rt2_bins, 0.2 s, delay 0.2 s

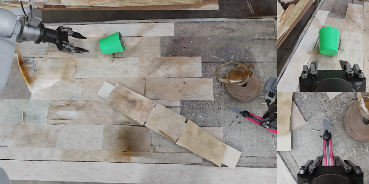R 335 -356 53, -1 1 -100, 87 -49 -1, 29. L 636 282 70, 18 -66 -73, -97 -26 0, 59. Camera 157 -2 857, 33 8 -94, 3 -100 -8

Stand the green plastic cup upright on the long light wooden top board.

0 128 128 114 126 126 128 232 129 121 130 142 132 128 0
